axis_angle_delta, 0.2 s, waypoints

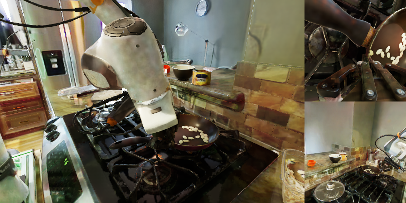R 447 -232 94, 42 13 -90, 86 27 44, 4. Camera 177 -539 384, 52 77 -36, 83 -56 -2

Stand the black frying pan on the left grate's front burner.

position: -0.2 0.3 2.2; rotation: 0.40 -0.74 0.55 0.1; gripper: 0.0
